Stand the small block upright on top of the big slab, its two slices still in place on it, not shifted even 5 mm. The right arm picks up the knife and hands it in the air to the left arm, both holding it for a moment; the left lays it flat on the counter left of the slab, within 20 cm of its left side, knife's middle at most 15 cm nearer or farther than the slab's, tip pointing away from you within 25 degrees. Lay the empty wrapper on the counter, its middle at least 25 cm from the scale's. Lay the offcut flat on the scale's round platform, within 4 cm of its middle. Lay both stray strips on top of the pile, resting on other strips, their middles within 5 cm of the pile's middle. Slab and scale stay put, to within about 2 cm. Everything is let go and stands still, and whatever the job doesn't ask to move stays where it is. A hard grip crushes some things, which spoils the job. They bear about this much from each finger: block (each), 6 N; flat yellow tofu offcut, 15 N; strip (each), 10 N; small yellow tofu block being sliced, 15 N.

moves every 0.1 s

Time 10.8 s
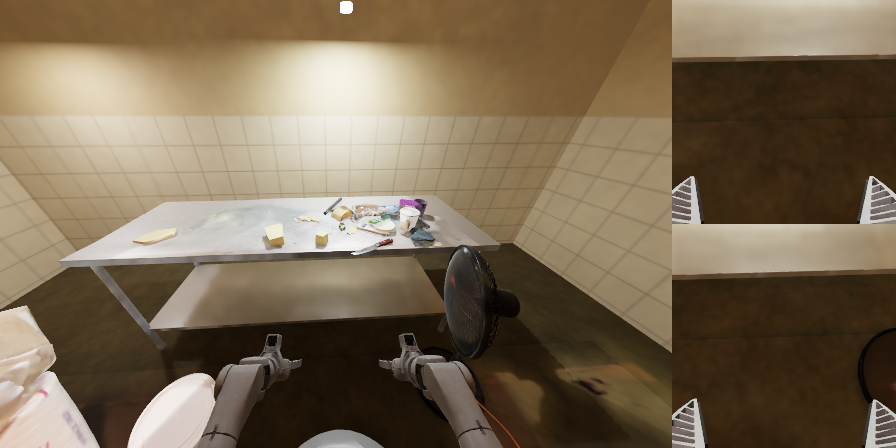C531 R561723344499588547600500501119e553614229 L450721344501588548600497503119e439615228 E500530

R501496499500496500460 L501496502501500501460 E498502
R503492498499493500460 L502492504502501502460
R508485495498486500460 L503486507504502504460
R510478494498480501480 L503482509506502505480
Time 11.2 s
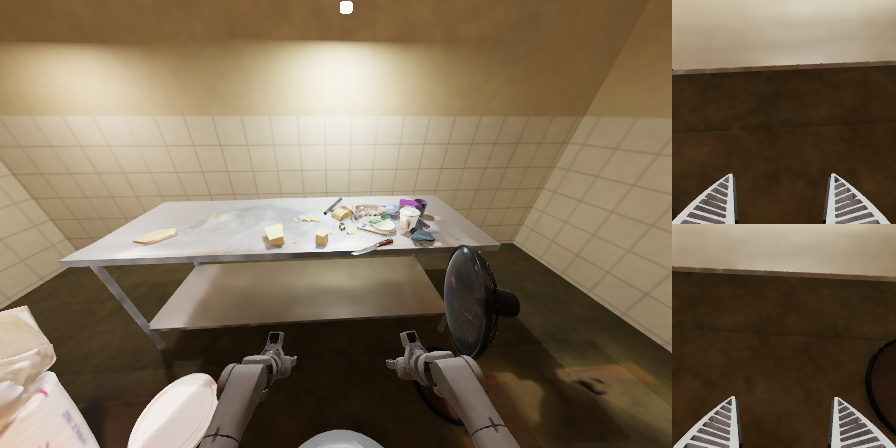C531 R561718343491589545599502515062e563614228 L450717347499586552600501501061e440615227 E500530

R517470492498473500489 L504474512508503507488
R520466489497469500500 L506469514509504509500
R524464489497467499500 L507464517511504510500
R524463492498467499500 L506461518512504510500
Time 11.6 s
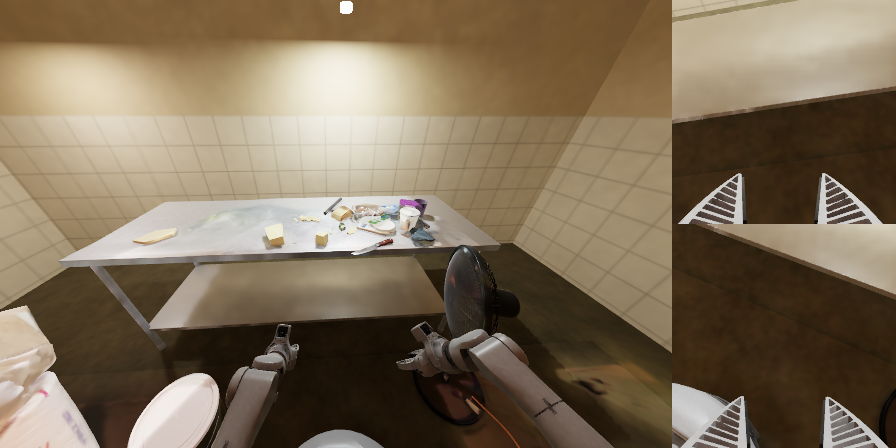C531 R566705338472590533584506554054e592609231 L453704353491577563599514497054e441614223 E500530

R524462494498467499500 L506461518511504510500
R523463494498467499500 L506461518511504511500
R523462494498468500500 L506460519512505511500
R523461495498468500500 L507460519512505511500
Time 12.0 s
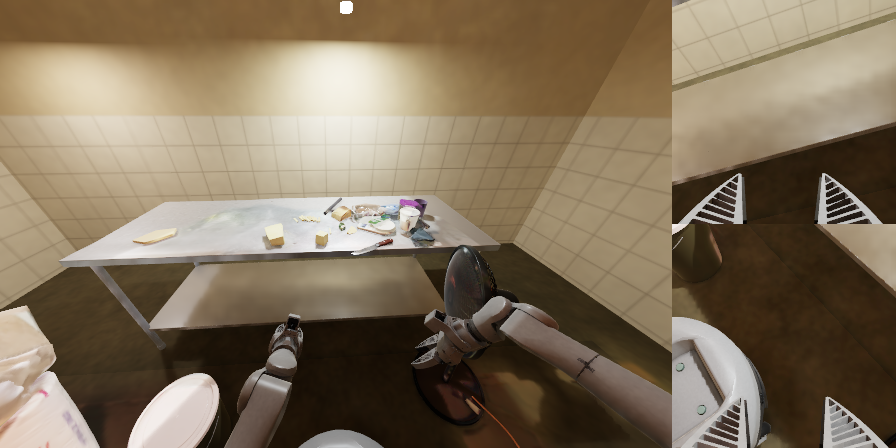C531 R572691333459590513551511586054e613595241 L456688361485564575595529494054e441614221 E500530

R522462496499467500500 L506460519512505511500
R522462499499467500500 L507459519512505510500
R522463501499468500500e515473541 L506459520512504510500
R521462505500468501500e519460547 L507459520512504511500
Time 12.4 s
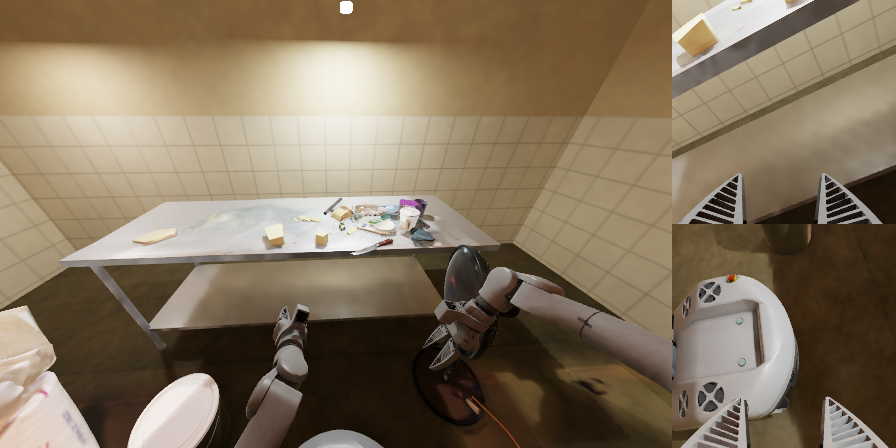C531 R578680326457589487506517598054e620584255 L459672368482549585589544494054e438614222 E500530

R523460510501468501500 L507458521512505511500
R527455519502468501500 L507459521512505511500
R527452522502465501500e504429572 L507458521512505511500
R529448522502460502500e493423582 L508458521512505511500
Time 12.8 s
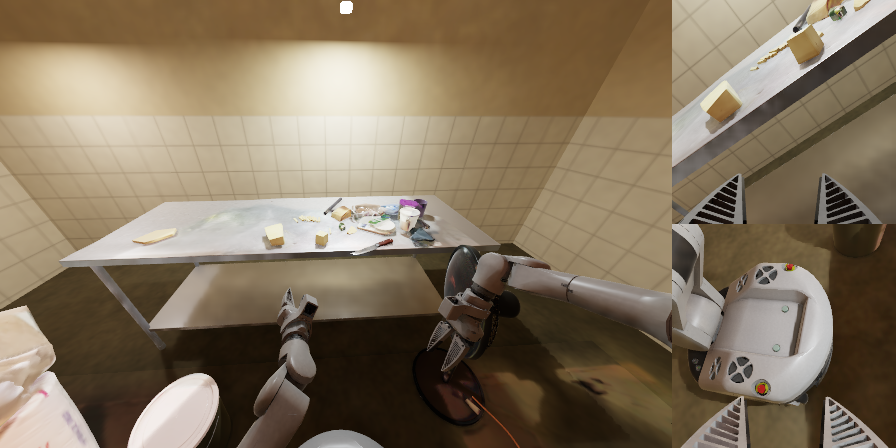C531 R581675324460587471476521595054e623572271 L463655376482532593581558496054e435614226 E500530

R535443523501454502500e479418593 L507458521512504511500
R544439525501448501500e464416602 L508458522512504511500
R568425540509462496500e481406575 L507461520512505510500
R594411557517476490500e499397544 L506463519511505509500
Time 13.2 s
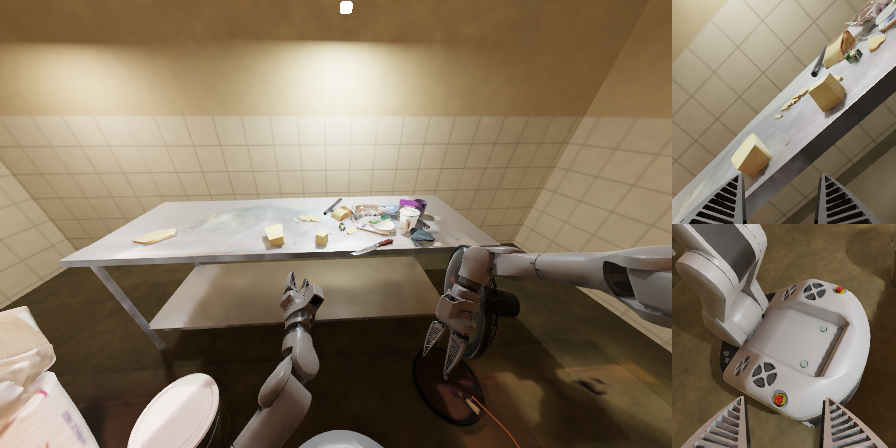C531 R580670321464583456448521583054e619561286 L466640384484514598572570501054e432614232 E500530

R606414582523492487500e505410527 L506470515509503508500
R601425595526504488500e505434514 L505474513507502506500
R576446590523510492500e500465509 L504483509505502504500
R542473566516510496500 L502488506503502503500
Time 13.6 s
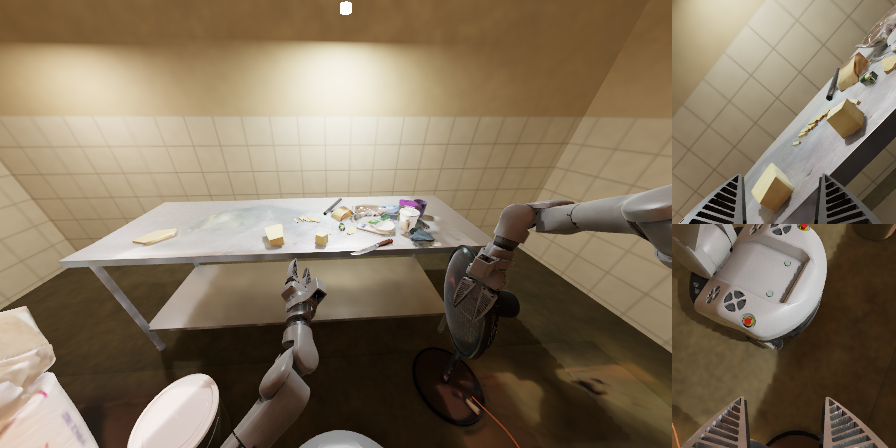C531 R610650350473595481454505589054e619543292 L467632388487505599566575505054e430613236 E500530

R520495532508506498500 L502493503502501502500
R511500517504504499500 L502494503
R504500508 L501496502
R501501502 L500498501
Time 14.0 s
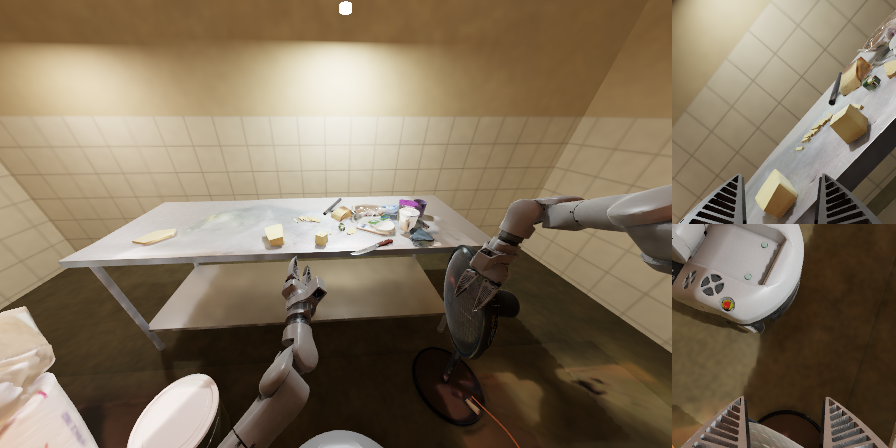C531 R614649357474596488458500591054e618545294 L467630389487504599566575506054e430613237 E500530

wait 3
R498500501
hold
hold
B505502500
B509503500
B514505500
B518506500
B520507500
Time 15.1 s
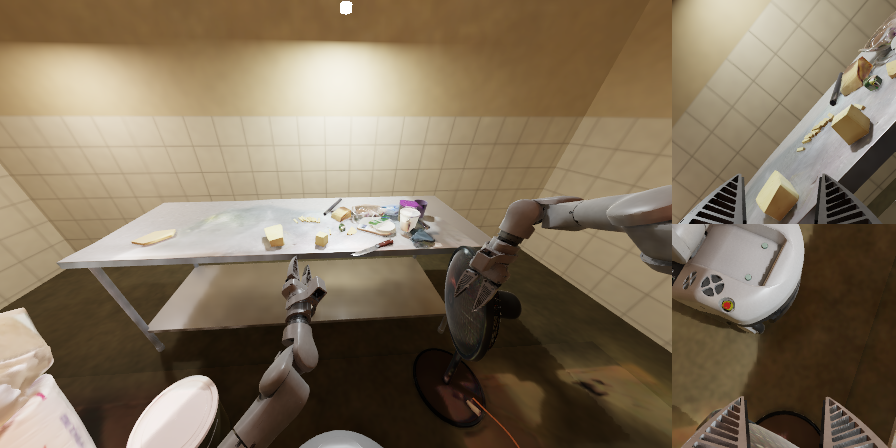C530 R613640362474596488458500591054e617536299 L466620394487503599565575506054e429604242 E500530

B521508500
B522508500
B522508500
B522508500
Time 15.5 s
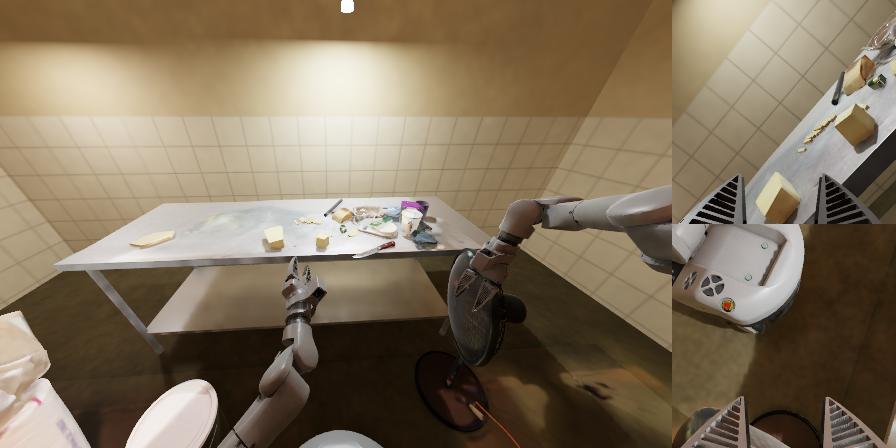C530 R611649359474596488458500591054e615545296 L464630392487503599565575506054e426613240 E500530

B522508500
B522508500
B521508500
B521508500
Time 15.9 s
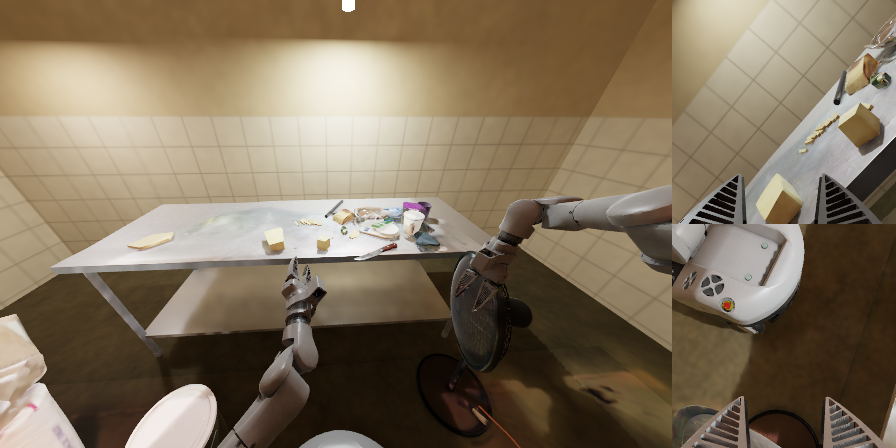C530 R611643362474596487457500590054e616538299 L465623393486503599565575506054e429607241 E500530

B521508500
B521508500
B522508500
B522509500
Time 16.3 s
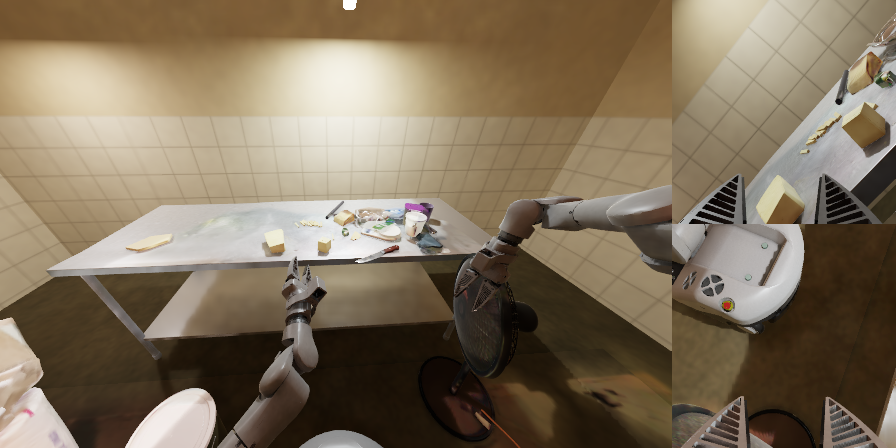C530 R615643362474596488458500591054e620538298 L468623393487503599565575506054e431607241 E500530

B522509500
B522509500
B522508500
B521508500
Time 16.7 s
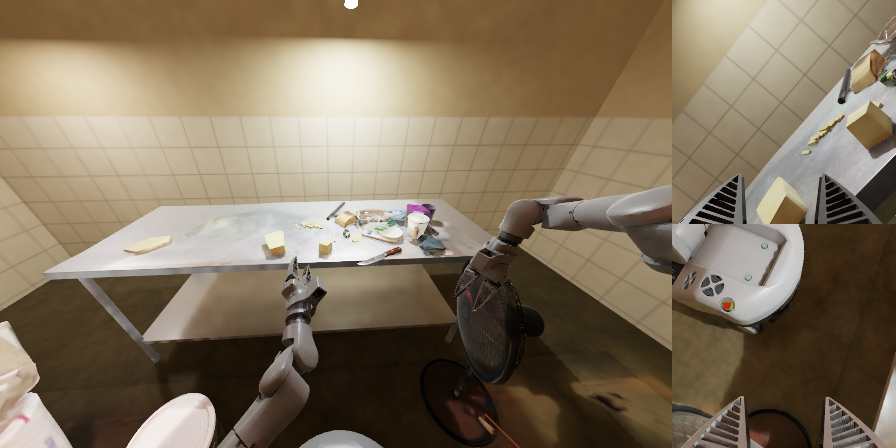C530 R618643360474596488458500591054e622538296 L471623391487503599565575506054e434607239 E500530

B521508500
B521508500
B521508500
B522508500
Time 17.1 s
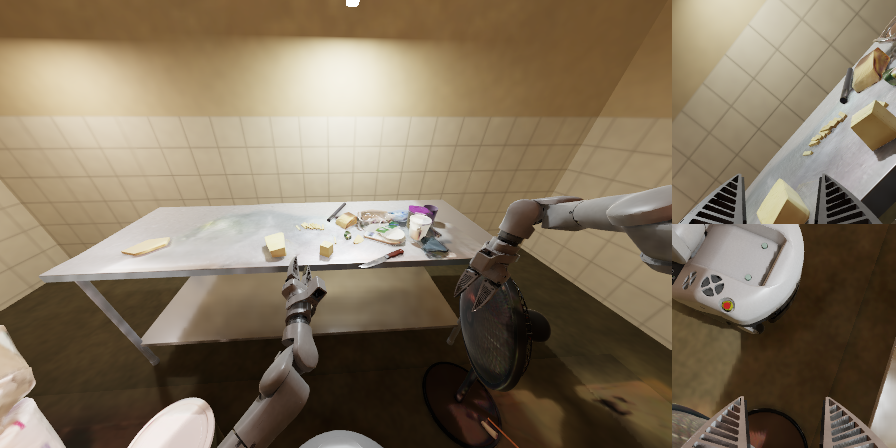C530 R609646363474596488457500590054e614542300 L462626394486503599565575507054e426610242 E500530

B522508500
B522508500
B522509500
B522509500
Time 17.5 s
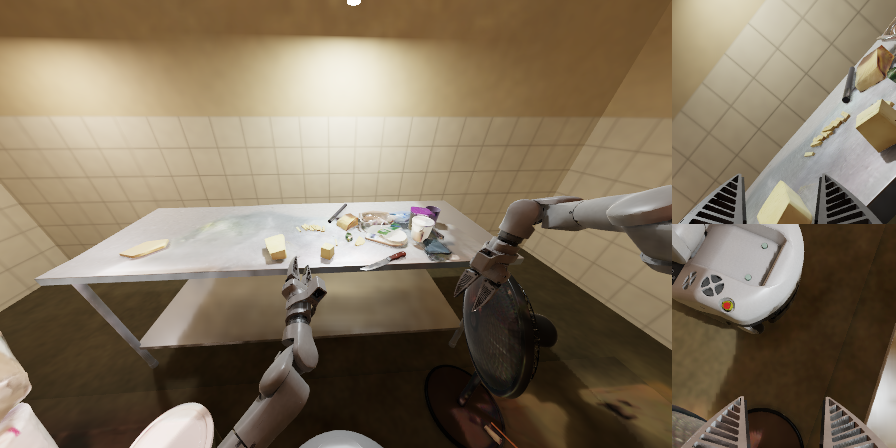C530 R615645363474596487457500590054e620541300 L468626393485503599565575507054e433610240 E500530

B521509500
B521508500
B521508500
B522508500
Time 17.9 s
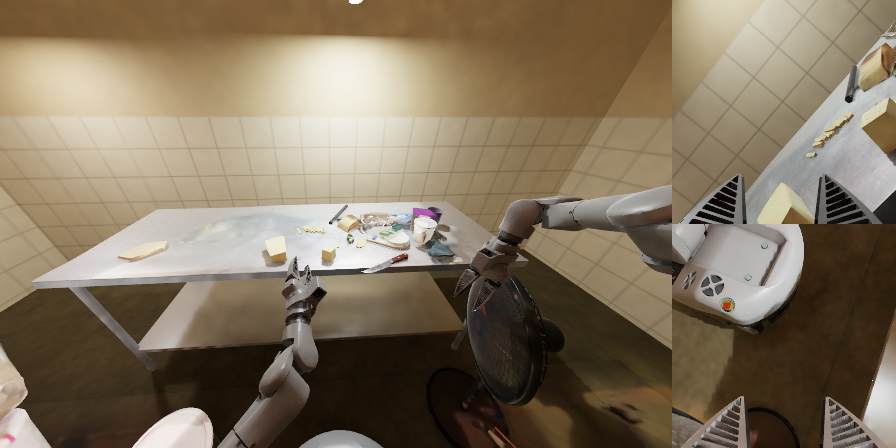C530 R612647361474596488458500591054e617542298 L466627393487503599565575506054e429611241 E500530

B522508500
B522508500
B522508500
B522508500
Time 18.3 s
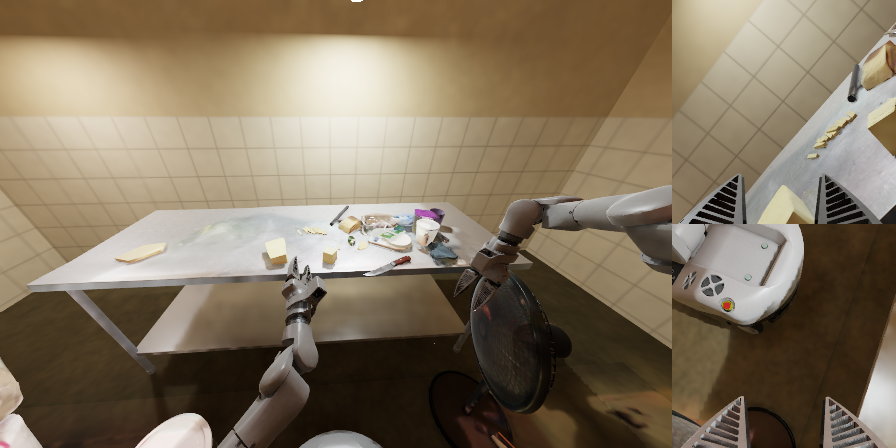C530 R614642363474596488458500591054e618538299 L467623394487503599565575506054e430607243 E500530

B521508500
B521508500
B521509500
B521509500
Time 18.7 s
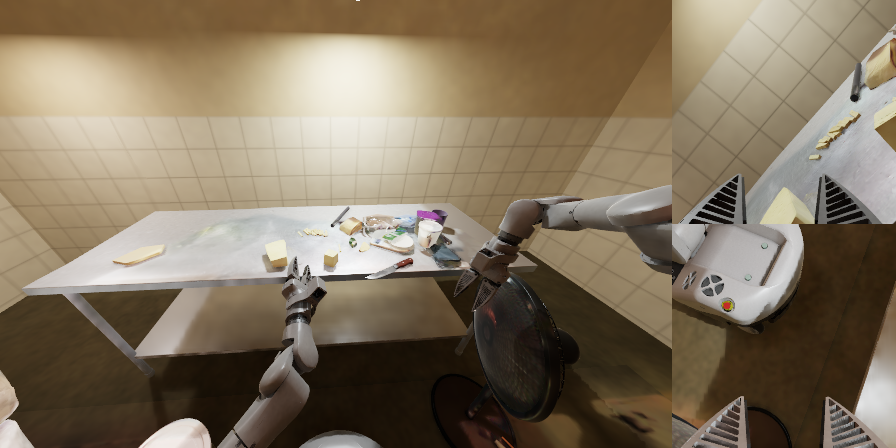C530 R608642361474596487457500590054e613538298 L461623391486503599565575507054e426606239 E500530

B522509500
B522508500
B522508500
B522508500
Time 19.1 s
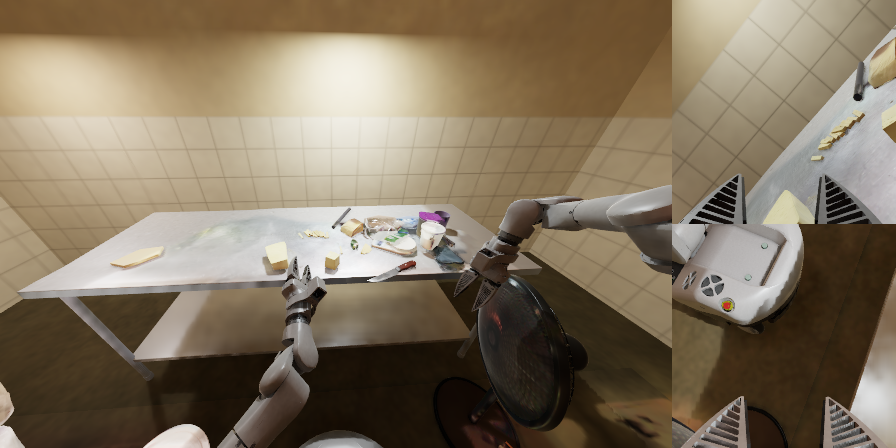C531 R615646360474596488459500591054e619541297 L468626393488503599565575506054e430610242 E500530

B522508500
B521508500
B521508500
B521508500
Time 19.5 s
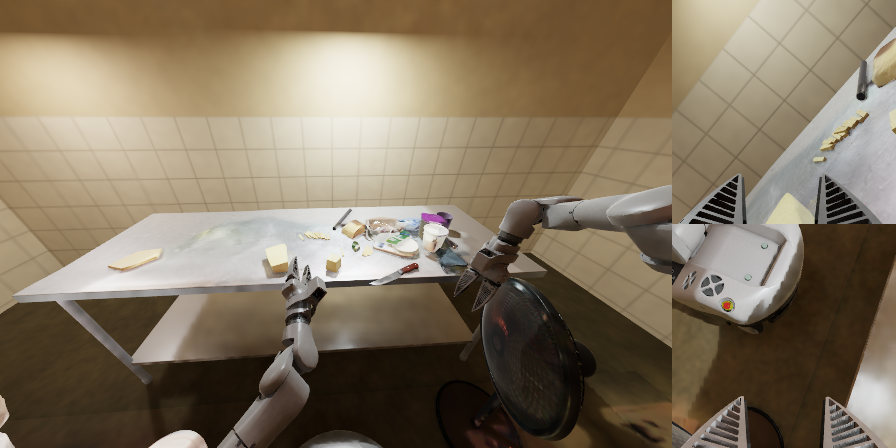C530 R616641358474596488458500591054e620537295 L470621391487503599565575506054e432605239 E500530

B521508500
B522508500
B522509500
B522509500
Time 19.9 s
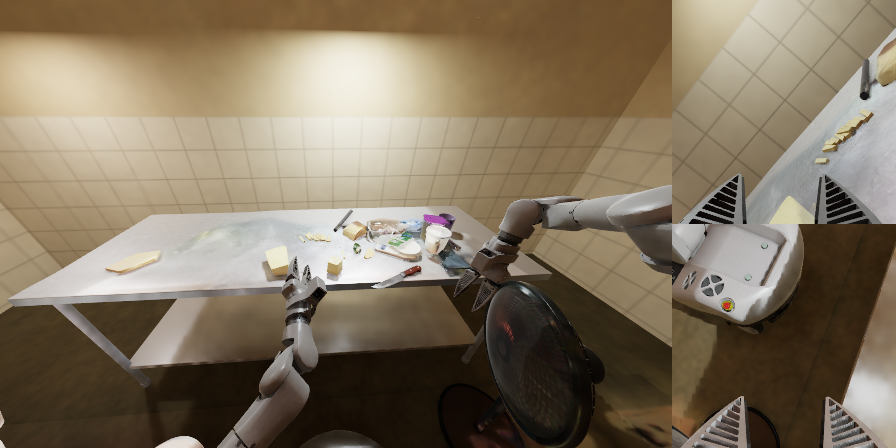C530 R613645362474596487457500590054e618540298 L466625392486503599565575507054e430609239 E500530

B522509500
B522508500
B521508500
B521508500
